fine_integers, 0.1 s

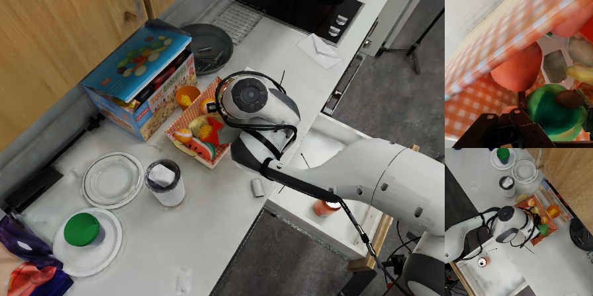R 898 3 264, 47 -25 -85, 48 88 0, 48. Camera 514 348 1004, 34 -29 -89, -64 -77 0
89822,276,26440,6453,25134,-1793,4783

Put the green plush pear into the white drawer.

88411,431,33127,6401,25199,-1853,812
